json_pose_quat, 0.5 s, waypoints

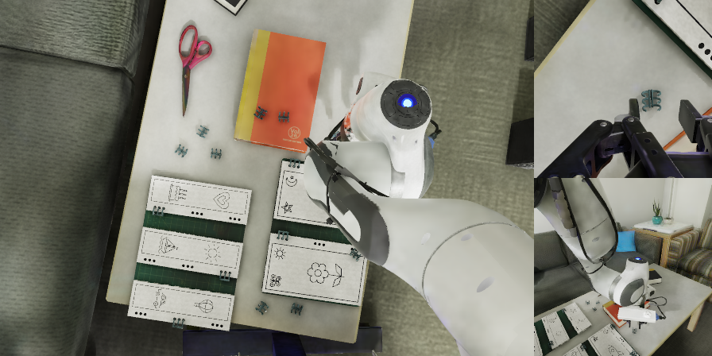R 630 -102 61, -1 0 -100, -52 85 0, 42. Camera 506 109 965, 5 -5 -100, 0 -100 5
{"arm": {"position": [0.630, -0.102, 0.061], "rotation": [0.003, 0.270, -0.963, 0.000], "gripper": 0.042}}

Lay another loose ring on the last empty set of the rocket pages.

{"arm": {"position": [0.640, -0.096, 0.060], "rotation": [0.003, 0.300, -0.954, 0.000]}}
